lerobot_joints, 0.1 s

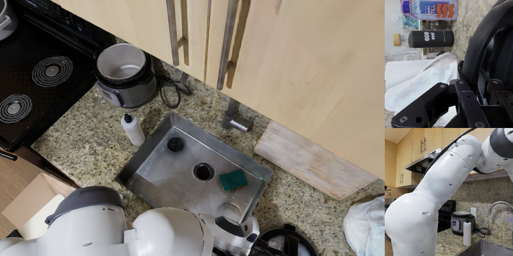R joints -27 37 -9 -117 -137 127 78, 508 -512 242, 33 -92 -22, -9 20 -98, 20. Camera 328 -242 1135, 34 29 -89, 65 -76 0
{"j1.pos": -27.3, "j2.pos": 37.0, "j3.pos": -8.7, "j4.pos": -116.8, "j5.pos": -137.4, "j6.pos": 127.5, "j7.pos": 77.8, "grip.pos": 23}

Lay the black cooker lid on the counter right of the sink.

{"j1.pos": -27.6, "j2.pos": 37.4, "j3.pos": -8.5, "j4.pos": -116.7, "j5.pos": -137.7, "j6.pos": 127.8, "j7.pos": 78.4, "grip.pos": 0}
